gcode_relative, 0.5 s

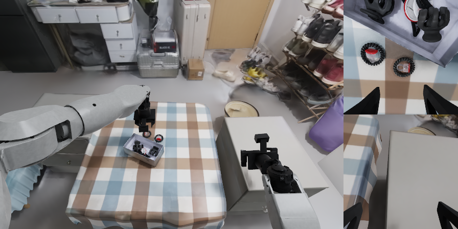R 537 -294 187, 81 -8 -58, 1 -99 15, 89. L 717 187 124, 0 1 -100, -7 100 1, 52. Base. Camera 157 57 816, 68 0 -73, 1 -100 2

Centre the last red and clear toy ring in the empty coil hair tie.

T1 G91 G1 X0.0 Y0.0 Z0.0 A0.0 B0.0 C0.0 S89.4
T2 G91 G1 X-43.0 Y-4.4 Z38.3 A-0.7 B-0.5 C0.3 S89.9
